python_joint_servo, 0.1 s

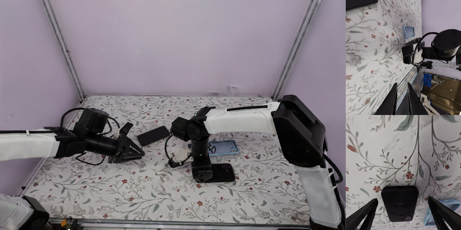R joints 55 123 92 -62 3 -40, 231 -83 32, 3 -8 -100, 100 8 2, 94. L joints -34 75 36 -4 38 -48, 213 128 135, 13 -83 -53, -14 -55 82, 22. Camera -178 3 643, 76 2 -64, 2 -100 -1
right.servo_j([0.959, 2.147, 1.608, -1.083, 0.055, -0.694])
right.gripper.move(0.094)
left.servo_j([-0.585, 1.306, 0.621, -0.065, 0.667, -0.830])
left.gripper.move(0.022)

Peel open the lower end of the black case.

right.servo_j([0.997, 2.215, 1.724, -1.209, 0.111, -0.625])
right.gripper.move(0.095)
left.servo_j([-0.558, 1.347, 0.660, -0.069, 0.793, -0.827])
left.gripper.move(0.021)
